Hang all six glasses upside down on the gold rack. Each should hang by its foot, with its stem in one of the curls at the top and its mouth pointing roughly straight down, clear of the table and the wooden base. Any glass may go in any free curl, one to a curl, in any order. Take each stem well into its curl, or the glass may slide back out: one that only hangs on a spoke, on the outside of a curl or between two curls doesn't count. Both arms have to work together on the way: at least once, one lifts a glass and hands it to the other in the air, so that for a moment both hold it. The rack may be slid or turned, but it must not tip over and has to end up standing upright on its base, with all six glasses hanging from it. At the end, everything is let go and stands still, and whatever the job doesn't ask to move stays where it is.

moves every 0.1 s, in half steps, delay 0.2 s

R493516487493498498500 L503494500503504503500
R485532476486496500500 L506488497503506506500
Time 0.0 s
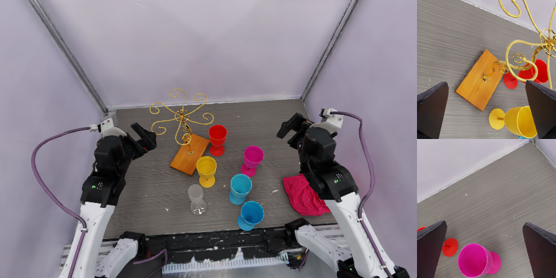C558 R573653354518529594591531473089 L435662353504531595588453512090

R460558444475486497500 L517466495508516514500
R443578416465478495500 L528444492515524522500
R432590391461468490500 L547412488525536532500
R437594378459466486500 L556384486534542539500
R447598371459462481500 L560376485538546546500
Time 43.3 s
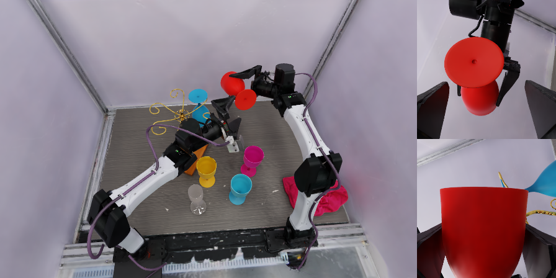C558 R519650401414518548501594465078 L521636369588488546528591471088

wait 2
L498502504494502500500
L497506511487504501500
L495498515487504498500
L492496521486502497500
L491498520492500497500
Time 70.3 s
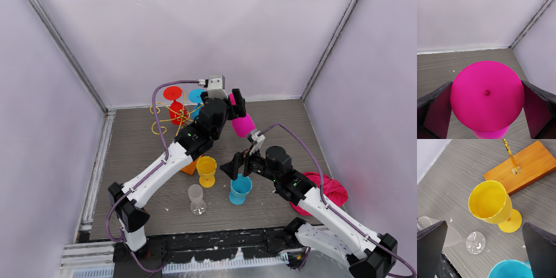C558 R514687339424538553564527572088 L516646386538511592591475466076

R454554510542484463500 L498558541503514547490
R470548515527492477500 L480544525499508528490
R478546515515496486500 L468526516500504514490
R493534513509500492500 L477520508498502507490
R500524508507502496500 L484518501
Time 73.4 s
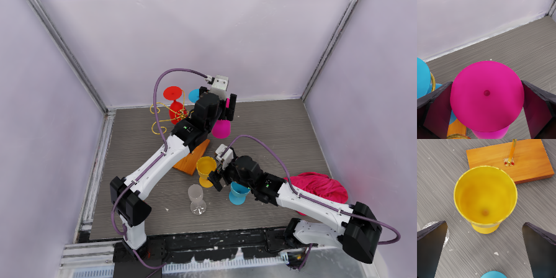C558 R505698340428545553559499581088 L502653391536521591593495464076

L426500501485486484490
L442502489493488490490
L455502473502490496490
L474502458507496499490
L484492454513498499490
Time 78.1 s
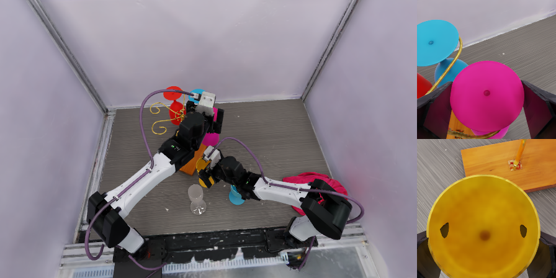C558 R495715348428545553559499581079 L495658382535515593594501465076

L494504500
L496504501
L496504501
L499504501
hold
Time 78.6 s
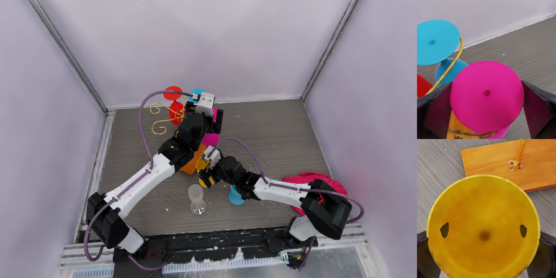C558 R495715348428545553559499581079 L494658382534514593594501465076

hold
hold
L500504500499500501514
L500504500499500501514
L500504500499500501512
hold
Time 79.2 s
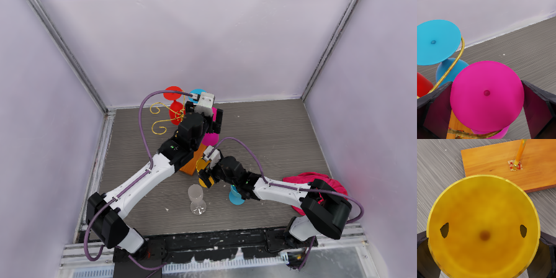C558 R495715348428545553559499581079 L494658382534514593594501465087

hold
hold
hold
hold
hold
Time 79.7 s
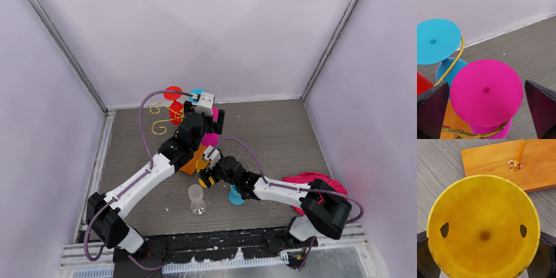C558 R495715348428545553559499581079 L494659382534515593594501465088

R504498499497500497490 L499498499496500501500
R507498496497500494490 L499496496494500503500
R509480492496500493490 L497468497494500503500
R512460489496500493490 L500434500
R517440481496500496490 L504398499503496486500
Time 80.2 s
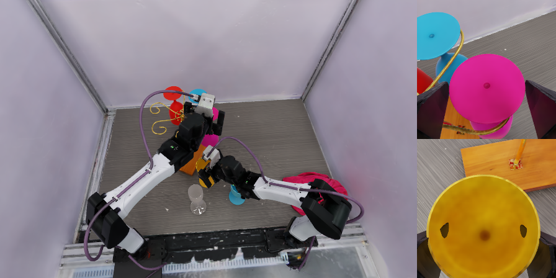C558 R495714348430548552559499581079 L493659381534519592594503465088

R519418474499502501490 L509396497505492476500
R525406471495508513490 L516418485500490459500
R529404472488514520490 L523432472496486446500
R548408490475530532490 L532442456495486436500
R564408506464544543490 L537434440495488428500
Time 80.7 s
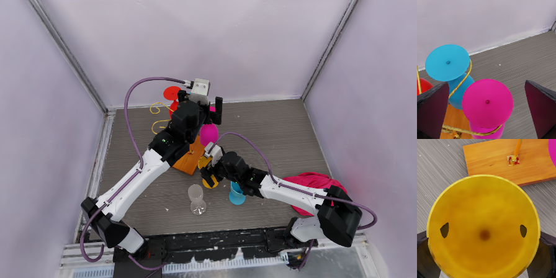C558 R499704344430550551560502580079 L493642380532511594594490469088

R579400522458556557490 L534426429495488422500
R585388532457562565490 L526418423496488418500
R586372529463562574490 L523422417494488418500
R583362526467560578490 L525434416492490419500
R584356522471558583490 L528448416488492420500
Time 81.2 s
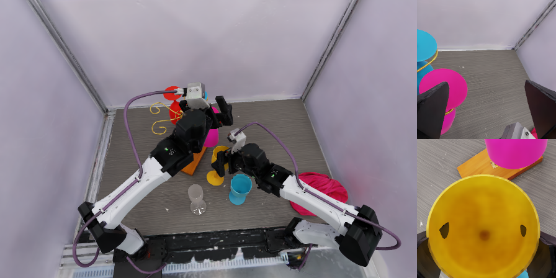C558 R516686349438542566578539549079 L502633365531502595582449474088

R587354519475558584490 L528460419486494422500
R589356518479556586490 L527464421486494422500
R592358515482554589490 L525466424485496423500
R592360512486552590490 L523466428484496422500
R590362511489548593490 L522466433484498422500
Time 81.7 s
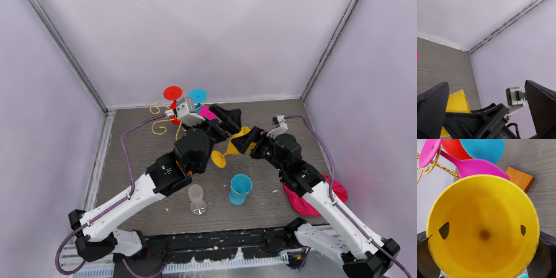C558 R531665353449527582565574516079 L509628350531498595557420480088

R582360499493540595490 L523474443483498427500
R578358492498534596490 L527482453483498430500
R562360472500522593490 L530490477486498444500
R548360457505512589490 L533498497487500457500
R530384453510502568490 L528504515492498474500
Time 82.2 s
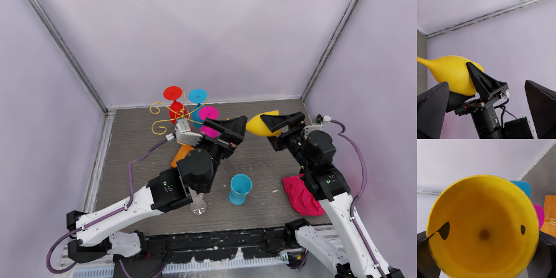C558 R547643355467510594522598498079 L515624338530495595522403488088

R520404454513498548490 L529512528495498489500
R509440469509496530490 L523508525497498494500
R502462482507496519490 L514498517500498494500
R497474489505496511490 L511486506502500493500
R497478491505498509490 L510482502502502493500
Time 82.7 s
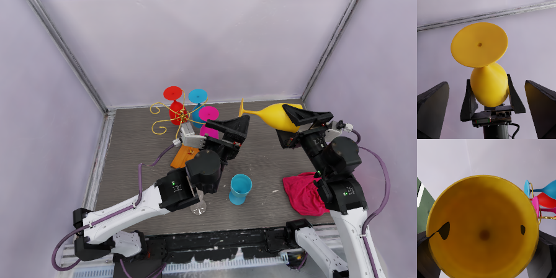C558 R551628349469497595494600501079 L518627341528496596515402492088

R500480492507498507490 L510484502502502493500
R500478492508498506490 L510484502502502493500
R500478492507498504490 L507488502502502493500
R500480494508500503490 L507494502
R502482496507500502490 L504498502
